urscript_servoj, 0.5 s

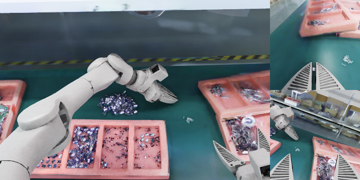R joints -156 6 5 -167 -21 -23 17, 360 -258 164, 93 0 -37, 12 -94 31, 119. L joints 21 14 76 -46 -34 17 -50, 636 -123 17, 13 -71 -69, -98 -18 0, 8. Camera 10 46 796, 66 -1 -75, -3 -100 -1
servoj([-2.7270, 0.1085, 0.0856, -2.9234, -0.3641, -0.4033, 0.2924]) # right
rq_move(3) # right
servoj([0.3584, 0.2455, 1.3221, -0.8024, -0.5877, 0.2899, -0.8738]) # left
rq_move(238) # left

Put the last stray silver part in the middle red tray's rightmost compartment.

servoj([0.3909, 0.5406, 1.2617, -1.3873, -0.6921, 0.5940, -0.7008]) # left
rq_move(255) # left
